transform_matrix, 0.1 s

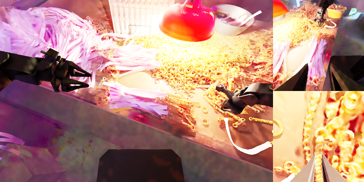R 447 -408 13, 6 6 -100, 66 -75 -1, 13. L 471 202 226, 0 -94 -34, -100 0 -1, 41. Base. Camera 219 27 578, 50 0 -86, -1 -100 0
right matrix: 0.745 0.665 0.059 0.447 0.662 -0.747 0.061 -0.408 0.085 -0.006 -0.996 0.013; gripper: 0.013
left matrix: -0.007 -1.000 0.000 0.471 -0.335 0.002 -0.942 0.202 0.942 -0.007 -0.335 0.226; gripper: 0.041
base: 0.000 0.000 0.000

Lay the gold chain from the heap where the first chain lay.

right matrix: 0.746 0.665 0.026 0.447 0.664 -0.746 0.052 -0.410 0.053 -0.022 -0.998 0.026; gripper: 0.000
left gripper: 0.042
